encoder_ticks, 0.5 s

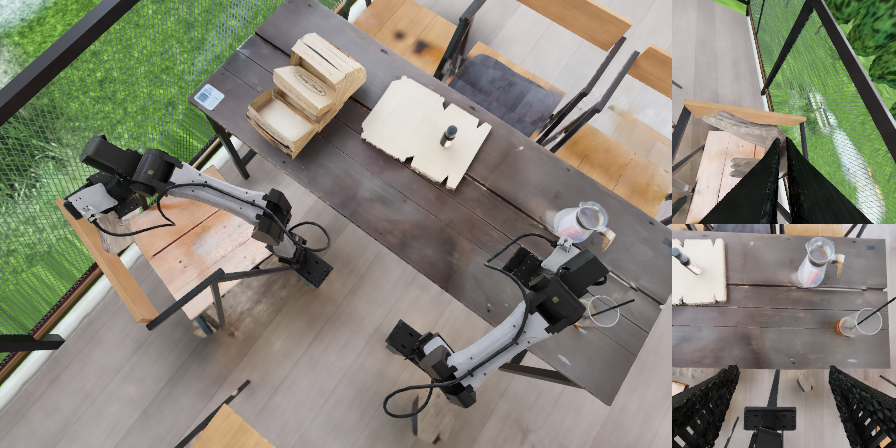R joints -14 77 100 -84 -6 -13, 276 -275 311, 48 0 -88, 0 -100 0, 94. L joints 111 92 111 -60 -27 -55, -221 585 376, -67 47 -57, 22 86 45, 9. Camera -112 0 1217, 21 16 -96, 61 -79 0
1889,2924,3182,1089,1976,1903,94,3312,3091,3315,1369,1740,1425,9

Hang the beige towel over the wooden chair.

1889,2924,3182,1089,1976,1903,94,3334,3135,3363,1367,1715,1405,0
